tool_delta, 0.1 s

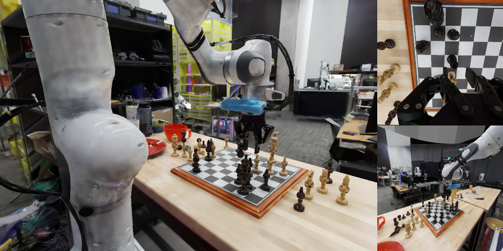R 210 242 659, 0 100 -1, -68 1 73, 36. Camera 365, 0 23 97, 100 1 0

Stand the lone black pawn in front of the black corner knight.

R498503503500499500499
